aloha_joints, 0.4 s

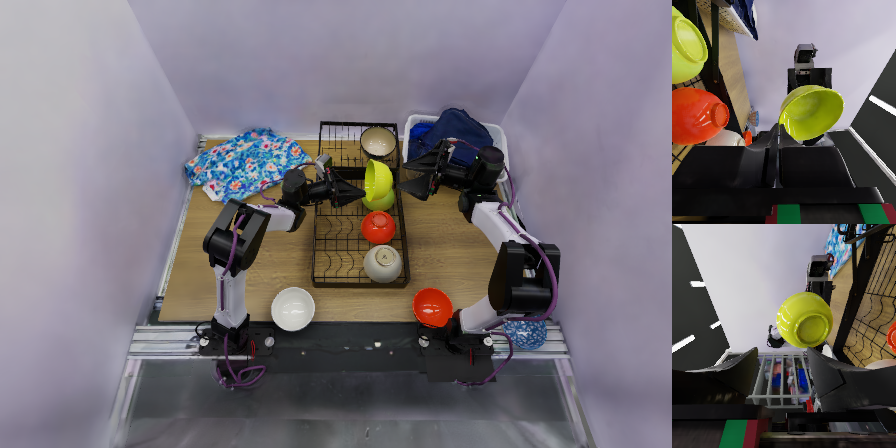R joints -3 89 58 31 -74 90, 352 -145 297, 33 95 0, -2 0 -100, 78. L joints -25 116 61 62 50 -98, 369 -40 200, 25 -97 6, 4 7 100, 3. Camera -162 36 949, 49 -1 -87, 0 -100 1
[-0.444, 2.028, 1.064, 1.075, 0.869, -1.712, 0.04, -0.050, 1.558, 1.005, 0.538, -1.286, 1.572, 0.92]

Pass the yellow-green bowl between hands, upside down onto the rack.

[-0.445, 2.033, 1.068, 1.298, 0.897, -1.860, 0.00, -0.048, 1.558, 1.000, 0.546, -1.290, 1.572, 0.93]
